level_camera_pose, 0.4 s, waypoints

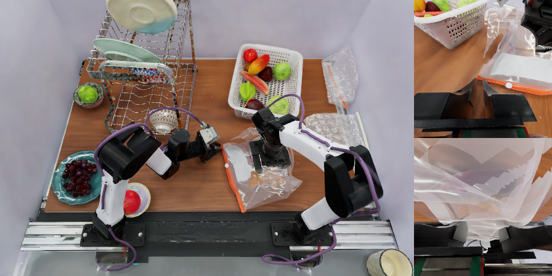R 222 896 378, 6 100 6, 99 -6 14, 63. L 51 923 482, 88 25 41, 43 -1 -90, 14. Camera 954, 1 87 49, 100 -1 0
R555724345506600506599494514063 L513731370588525541543499410014

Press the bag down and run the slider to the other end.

R555725345504600506599495514063 L511732362591525534535499406024
